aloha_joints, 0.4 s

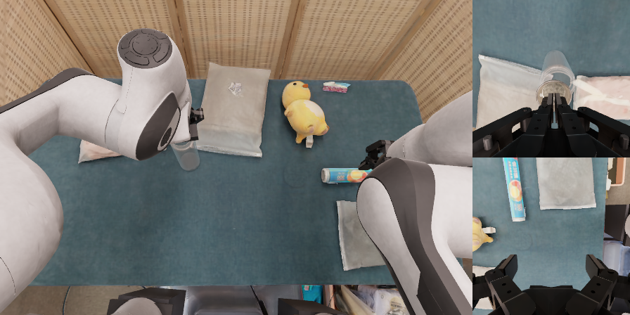R joints 0 -41 1 -153 1 113 44, 335 -243 321, 2 1 -100, -100 -2 -2, 85. L joints -15 -12 4 -142 7 137 105, 476 170 251, 15 4 -99, -25 97 0, 2. Camera 166 25 866, 37 0 -93, 8 -100 3
[-0.256, -0.218, 0.071, -2.479, 0.124, 2.398, 1.832, 0.03, 0.004, -0.721, 0.017, -2.663, 0.018, 1.964, 0.769, 1.00]

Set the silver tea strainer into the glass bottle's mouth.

[-0.250, -0.222, 0.079, -2.485, 0.128, 2.402, 1.844, 0.00, 0.004, -0.721, 0.017, -2.663, 0.018, 1.964, 0.769, 1.00]
